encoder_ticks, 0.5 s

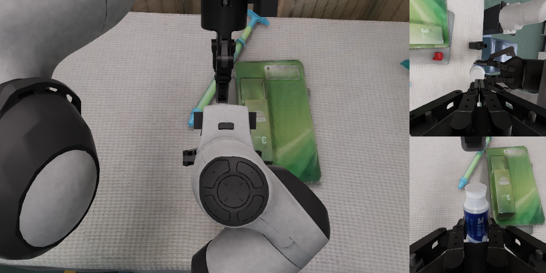R joints -3 -23 45 -161 -9 168 1, 379 21 206, 50 4 -87, 8 -100 0, 28. L joints 0 24 -22 -88 -9 74 17, 460 27 291, -64 -5 -76, -76 -7 65, 1. Camera 103 26 840, 44 4 -90, 9 -100 0
2013,1783,2561,220,1947,3959,2064,28,2050,2322,1798,1051,1944,2890,2241,1

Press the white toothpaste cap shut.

2061,1866,2438,285,1995,3868,1929,0,2075,2195,1822,940,1951,2959,2268,0
